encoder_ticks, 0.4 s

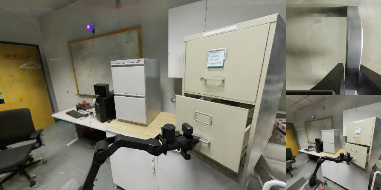R joints -43 117 93 22 1 -91, 453 -434 219, 72 -70 -4, 3 -2 100, 7. Camera -168 -488 614, 82 52 -24, 53 -85 -5
1555,3376,3102,2299,2058,1018,7

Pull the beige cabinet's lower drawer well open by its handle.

1542,3317,3019,2319,2044,1016,0
